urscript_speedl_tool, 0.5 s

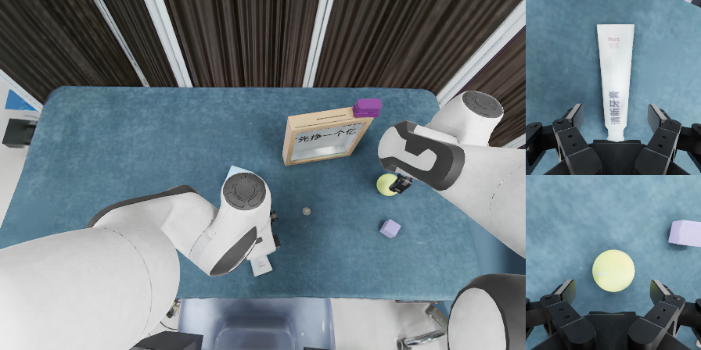R 388 732 309, 0 100 0, -52 0 -85, 85. L -25 756 154, 0 100 0, -95 0 -32, 72. Camera 835, 1 92 39, 100 -1 0

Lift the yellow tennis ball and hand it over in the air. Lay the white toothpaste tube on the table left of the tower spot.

speedl(in_tool([0.002, -0.003, 0.109, 0.00, 0.00, 0.00]), a=5) # right
rq_move(0) # right
speedl(in_tool([-0.010, -0.002, 0.086, 0.00, 0.00, 0.00]), a=5) # left
rq_move(39) # left
